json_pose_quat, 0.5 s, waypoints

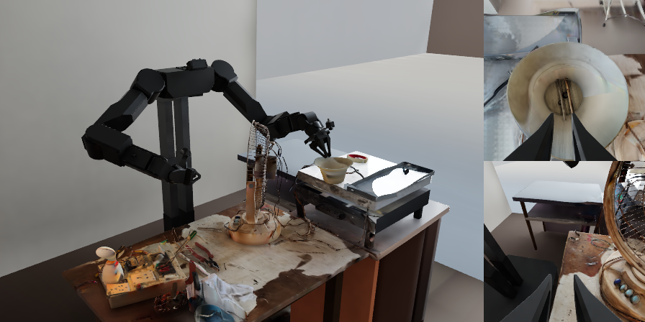R 327 -187 222, -18 92 -34, 98 19 0, 24. L 655 230 303, 68 -2 -73, -3 -100 0, 19. Camera 1717 -1164 904, -70 62 -34, 66 75 0
{"right": {"position": [0.327, -0.187, 0.222], "rotation": [0.440, -0.521, -0.633, -0.366], "gripper": 0.024}, "left": {"position": [0.655, 0.230, 0.303], "rotation": [0.005, 0.931, -0.013, 0.365], "gripper": 0.019}}

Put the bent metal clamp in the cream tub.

{"right": {"position": [0.327, -0.187, 0.223]}, "left": {"position": [0.520, 0.209, 0.266], "rotation": [0.052, 0.913, -0.129, 0.383], "gripper": 0.020}}
